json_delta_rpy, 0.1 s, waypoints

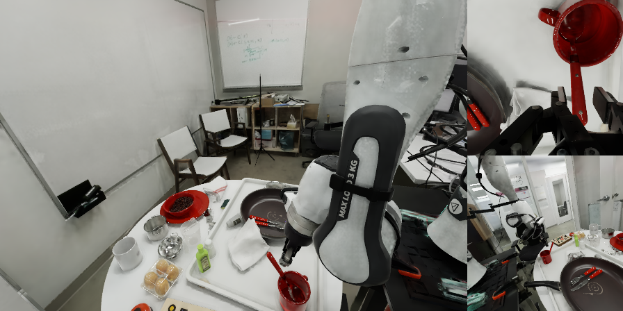R 423 94 167, 23 -7 -97, 26 96 0, 35. Camera 418 462 681, 30 -84 -45, -95 -30 -9

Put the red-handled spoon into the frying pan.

{"arm": {"position": {"x": 11.4, "y": 3.6, "z": -40.0}, "rotation": {"roll": 0.2, "pitch": 0.4, "yaw": 2.1}, "grip": 0.39}}
